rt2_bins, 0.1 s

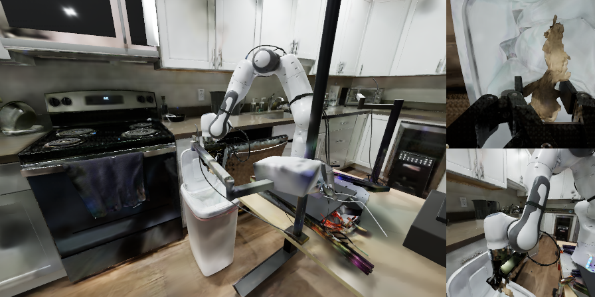R 410 300 -183, -10 -1 -100, 21 98 -3, 43. Camera -461 827 323, 77 -54 -34, -58 -82 0

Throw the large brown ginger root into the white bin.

0 126 129 120 128 129 131 246
